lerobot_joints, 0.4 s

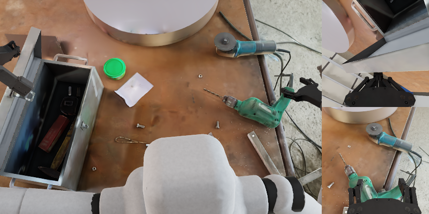R joints -22 43 56 -118 11 57 72, 359 -431 253, 74 31 -59, 40 -92 2, 72. L joints -148 75 128 -83 3 -47 -70, 488 463 383, 56 -6 -83, -47 80 -38, 0. Camera -38 47 1151, 37 -2 -93, -9 -100 -1
{"right_j1.pos": -22.3, "right_j2.pos": 42.9, "right_j3.pos": 55.6, "right_j4.pos": -118.2, "right_j5.pos": 11.2, "right_j6.pos": 56.6, "right_j7.pos": 71.9, "right_grip.pos": 100, "left_j1.pos": -147.9, "left_j2.pos": 74.9, "left_j3.pos": 128.0, "left_j4.pos": -83.0, "left_j5.pos": 3.1, "left_j6.pos": -47.1, "left_j7.pos": -70.4, "left_grip.pos": 0}

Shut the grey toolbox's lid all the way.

{"right_j1.pos": -22.3, "right_j2.pos": 42.9, "right_j3.pos": 55.6, "right_j4.pos": -118.2, "right_j5.pos": 11.2, "right_j6.pos": 56.6, "right_j7.pos": 71.9, "right_grip.pos": 100, "left_j1.pos": -148.5, "left_j2.pos": 76.7, "left_j3.pos": 127.8, "left_j4.pos": -88.5, "left_j5.pos": 2.4, "left_j6.pos": -44.1, "left_j7.pos": -70.5, "left_grip.pos": 0}
